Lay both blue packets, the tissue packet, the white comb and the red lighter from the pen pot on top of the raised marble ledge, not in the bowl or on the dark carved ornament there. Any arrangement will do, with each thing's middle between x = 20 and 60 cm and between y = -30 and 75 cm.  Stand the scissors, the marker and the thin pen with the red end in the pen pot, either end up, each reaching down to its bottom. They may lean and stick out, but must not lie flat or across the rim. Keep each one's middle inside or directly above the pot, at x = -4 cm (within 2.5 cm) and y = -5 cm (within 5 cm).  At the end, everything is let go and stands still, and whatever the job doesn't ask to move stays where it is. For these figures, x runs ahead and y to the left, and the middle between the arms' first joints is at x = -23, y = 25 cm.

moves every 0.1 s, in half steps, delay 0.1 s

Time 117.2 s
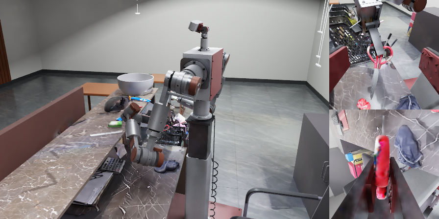C520 R500703709493565424512576564009e577687754 L486680688553534578583499444069e469672553

R550498484531452518500e470500542
R560506493535446518500e464498549
R566514508540440519500e461496554
R571522526544438519500e459494559
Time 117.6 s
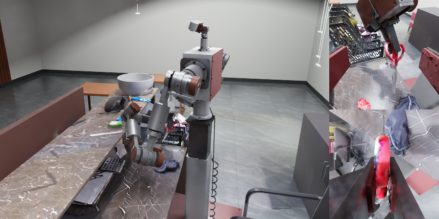C520 R514705707511585448468553579009e569687765 L486680688553534578583499444069e469672553

R572528544548438517500e459490564
R572534566550438512500e458486567
R566532583549438510500e457482569
R559530599551440508500e459480570
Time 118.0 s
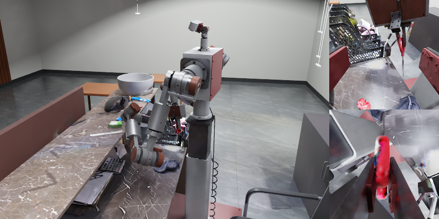C520 R528710719518597483433524570009e562685776 L486680688553534578583499444069e469672553

R553526610550444506500e462476567
R544516614549450504500e465474564
R535508615546456501500e467474558
R529502609541460501500e472474554
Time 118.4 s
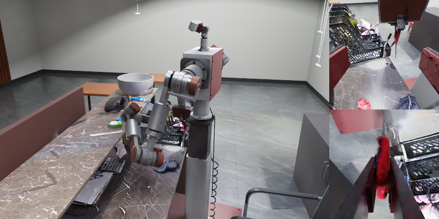C520 R539715745513595528409500541009e554679790 L486680688553534578583499444069e469672553

R522498597536468498500e476476546
R515494580530476499500e480478536
R509492561523482497500e485484528
R505494535513490499500e491490514
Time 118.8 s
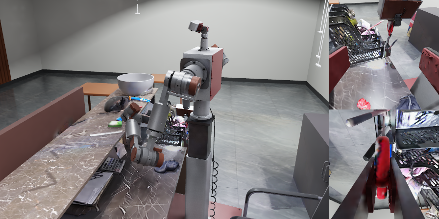C520 R542714759508588547403495525009e551676797 L486680688553534578583499444069e469672553

R501498513e498496505
hold
hold
hold
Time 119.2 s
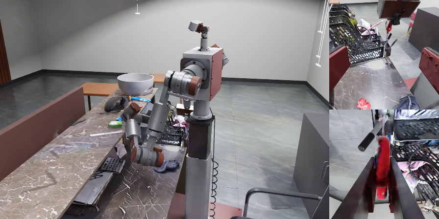C520 R542714761506587549403494524009e551675798 L486680688553534578583499444069e469672553

hold
R504512499501500504500
R506522500503500507500
R508526499502500510500
R508528499502500510500e552526490
R510528498502500510500e561530486
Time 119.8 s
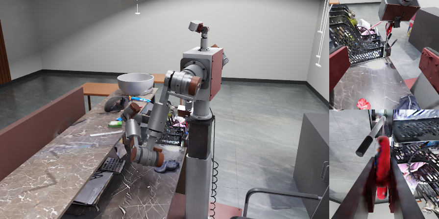C520 R543719761501586551403487523009e555677798 L486680688553534578583499444069e469672553

R512528497502500510500
R507518497502500506500
R504518499502500506500e541516490
R504526499501500508500e556520490
